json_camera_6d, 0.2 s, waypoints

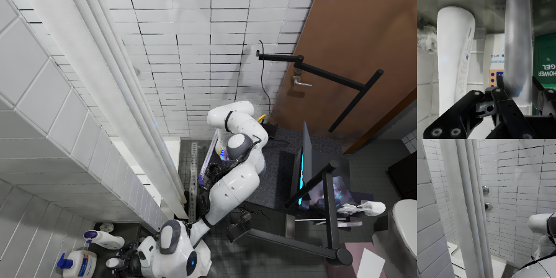R -368 477 759, -92 21 34, -2 82 -57, 30. Camera 1120, 0 -57 -82
{"arm": {"position": [-0.368, 0.477, 0.759], "rotation": [0.395, 0.530, 0.750, -0.024, 0.822, -0.569], "gripper": 0.030}}

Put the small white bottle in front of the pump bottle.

{"arm": {"position": [-0.368, 0.479, 0.760], "rotation": [0.385, 0.529, 0.756, -0.019, 0.824, -0.567], "gripper": 0.000}}
